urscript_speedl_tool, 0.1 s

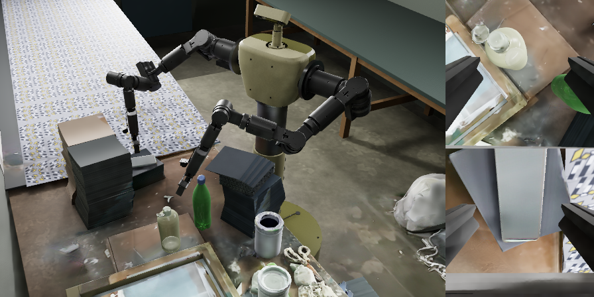R -404 1209 1778, 0 100 0, -27 0 96, 76. L -151 1109 1355, -42 91 -1, 27 14 95, 75. Camera 1385, 0 56 83, 100 0 0

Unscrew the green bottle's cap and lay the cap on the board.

speedl(in_tool([0.000, 0.000, 0.000, 0.00, 0.00, 0.00]), a=5) # right
rq_move(0) # right
speedl(in_tool([-0.008, 0.045, -0.037, -0.12, -0.10, 0.52]), a=5) # left
rq_move(0) # left
